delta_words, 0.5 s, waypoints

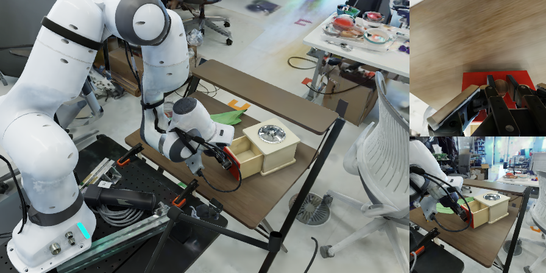R 74 885 831, 37 91 21, -47 -1 88, 24. Camera 939, 0 67 74, 100 0 0

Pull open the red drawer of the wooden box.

R right 2 up 2 tipnear 1 ccw 1 open 25
